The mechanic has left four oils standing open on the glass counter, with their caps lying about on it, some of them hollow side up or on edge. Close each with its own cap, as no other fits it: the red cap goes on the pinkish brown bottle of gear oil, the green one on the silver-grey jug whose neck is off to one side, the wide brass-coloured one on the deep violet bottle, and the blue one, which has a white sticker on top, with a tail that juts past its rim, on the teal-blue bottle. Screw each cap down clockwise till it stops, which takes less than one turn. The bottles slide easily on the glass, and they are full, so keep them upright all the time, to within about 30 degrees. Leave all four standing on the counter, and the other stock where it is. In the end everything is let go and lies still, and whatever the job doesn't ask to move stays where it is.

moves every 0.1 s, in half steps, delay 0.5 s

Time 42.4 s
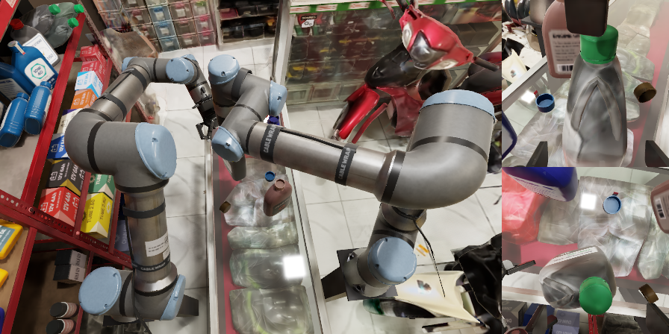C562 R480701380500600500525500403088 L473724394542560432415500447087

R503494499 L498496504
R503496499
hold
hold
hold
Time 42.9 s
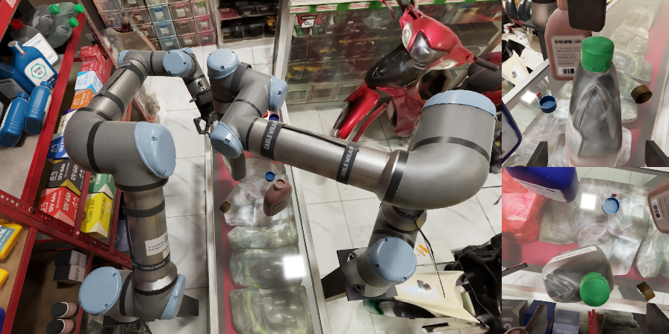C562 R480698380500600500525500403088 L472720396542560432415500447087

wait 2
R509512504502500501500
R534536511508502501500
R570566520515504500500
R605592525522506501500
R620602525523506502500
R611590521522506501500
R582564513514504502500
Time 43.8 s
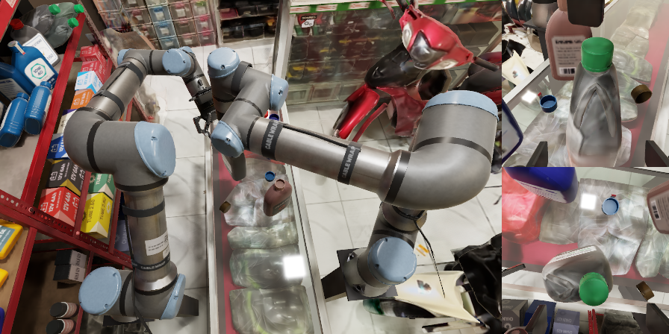C562 R480697380500600500525500403088 L472719397543560432415500447087

R551540508511502500500
R529522504
R514510502
R508506501
R504504502
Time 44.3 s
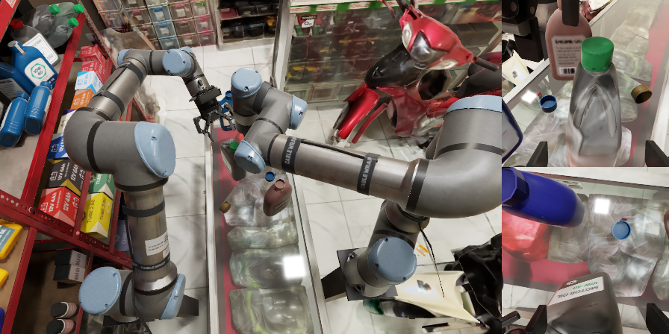C562 R494709384499600510522509403088 L472719396543560432415500447087

hold
hold
hold
hold
R516584488493504490500
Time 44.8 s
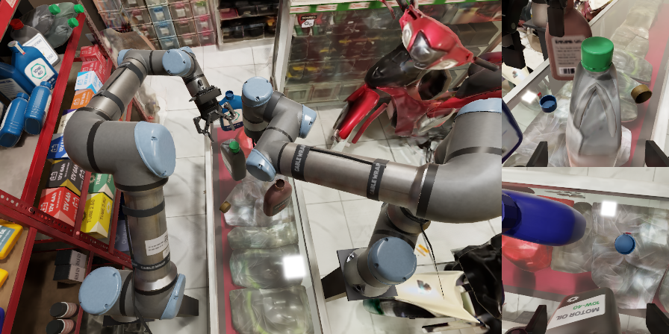C562 R499713384499599513522513403088 L472720396543560432415500447087

R565734457483510470500
R565730457483510470500
R559692461485508476500
R575692450485508474500
R557634462488504482500
R544598471493504486500
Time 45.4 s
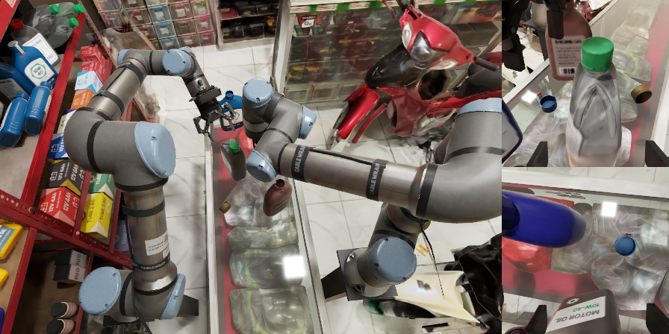C562 R500716384501599513521512403088 L472719396543560432415500447087

R526558481495502491500
R513530491
R505514494
R502506496
hold
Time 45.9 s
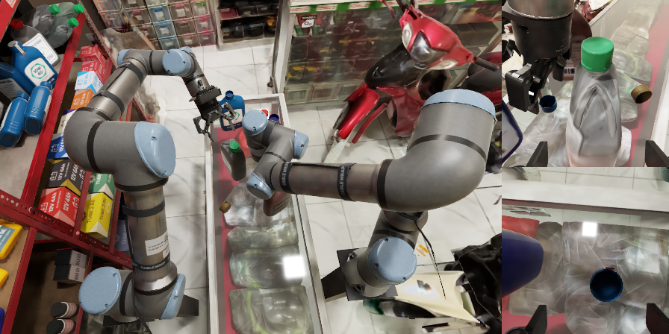C562 R509746378514599505518502402088 L472719396543560432415500447087

hold
hold
hold
R502506501500500500470
R504514500500500500470
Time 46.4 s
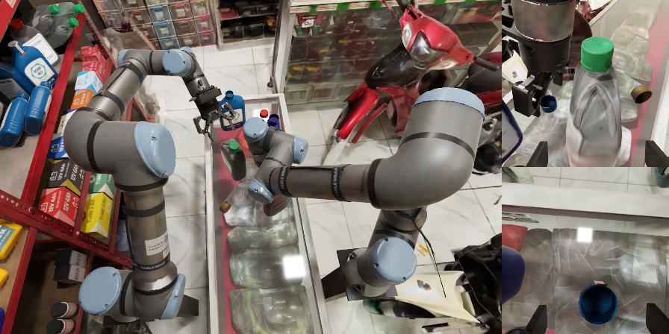C562 R512752376517598503517500402088 L472719396543560432415500447087

R505522498500500500470
R505520498
R504516500500500500483
R503514499
R502510501500500500460
R502506501500500500460
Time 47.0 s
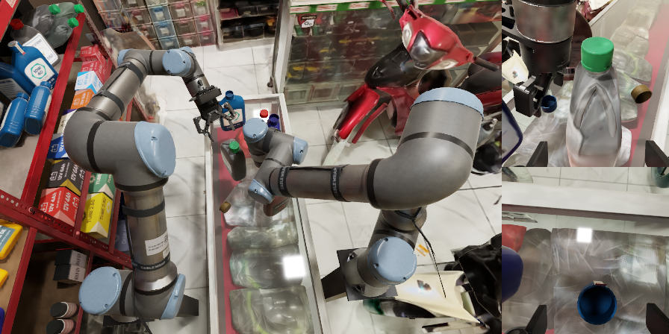C562 R512752376518598503517500402082 L472719396543560432415500447087

R502504501500500500460
hold
R502502501502500501460
R502500501500500500463
R502486501500500500463
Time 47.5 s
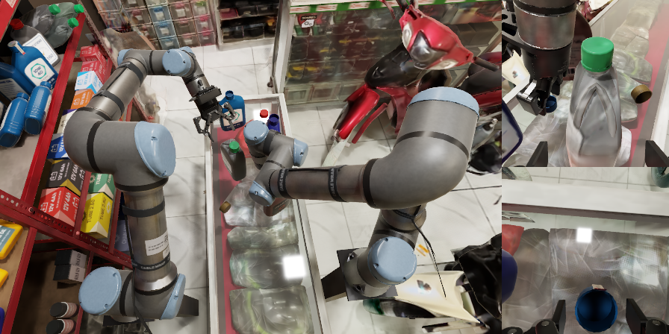C562 R512755376518598503517500402058 L472719396543560432415500447087

R502474501500500500463
R502464501
R498454504
R498450504
R498460504
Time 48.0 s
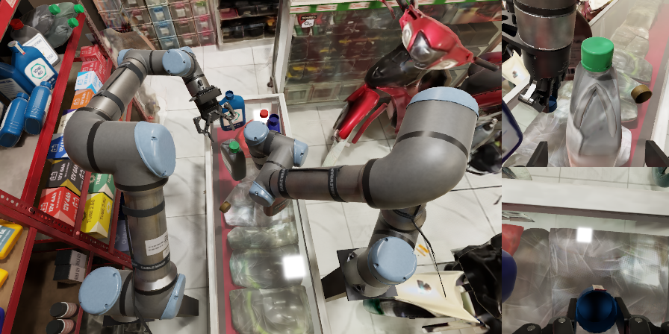C562 R512755376517598503517500402038 L472719396543560432415500447087

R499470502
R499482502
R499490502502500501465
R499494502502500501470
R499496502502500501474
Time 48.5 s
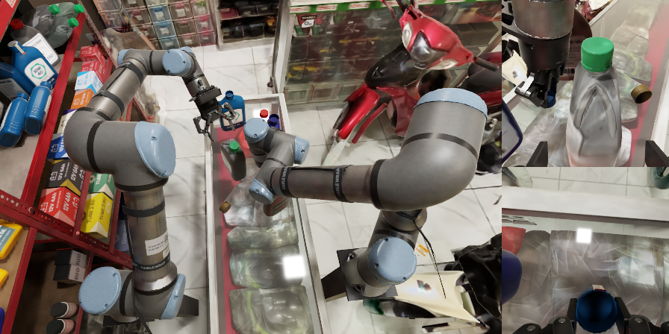C562 R513750376518598503517500402038 L472719396543560432415500447087

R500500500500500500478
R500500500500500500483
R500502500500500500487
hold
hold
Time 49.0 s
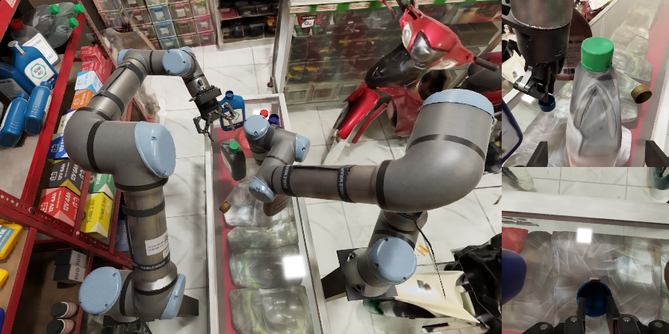C562 R513748376518598503517500402020 L472719396543560432415500447087

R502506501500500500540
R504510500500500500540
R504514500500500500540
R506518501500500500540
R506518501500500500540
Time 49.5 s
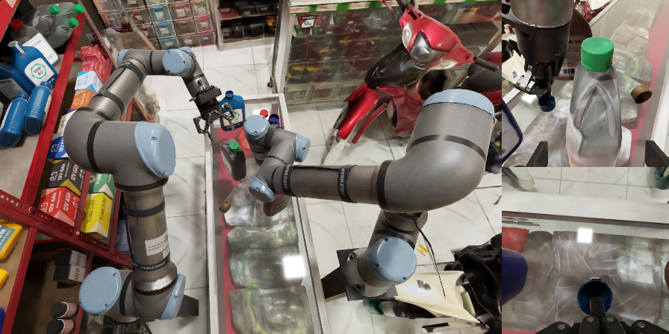C562 R513748376517598503517500402001 L472719396543560432415500447087

R508520501498500499530
R506522501498500499517
R506524501498500499517
R504528500500500500507
R504530500
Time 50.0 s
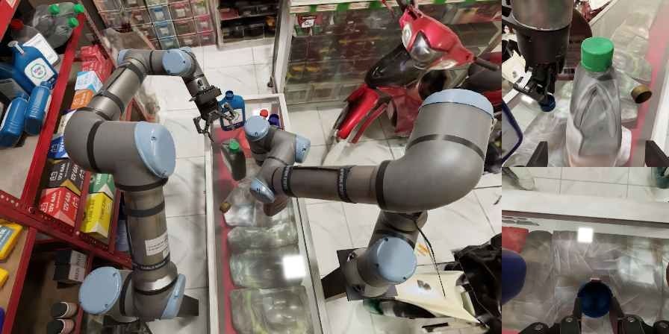C562 R513749376517598503517500402035 L472719396543560432415500447087

R502526501
R502520501
R502516501
R502512501500500500460
R503508499498500499460
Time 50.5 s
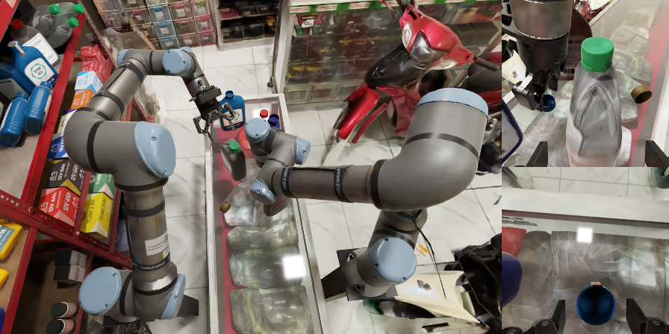C562 R513752376517598503517500402058 L472719396543560432415500447087

R503506499498500499460
R503504499
R502504501500500500460
R502502501500500500464
R502490501500500500464
